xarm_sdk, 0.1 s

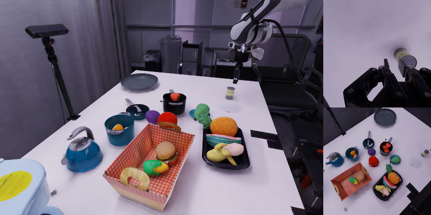R 409 -569 94, 2 0 -100, 18 98 1, 27. Camera 505 507 494, 26 -83 -50, -95 -30 -1
arm.set_servo_cartesian([409.1, -569.3, 94.0, 179.7, 1.1, 169.6])
arm.set_gripper_position(263)

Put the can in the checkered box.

arm.set_servo_cartesian([421.9, -539.7, 104.6, 179.9, -0.4, 169.5])
arm.set_gripper_position(630)
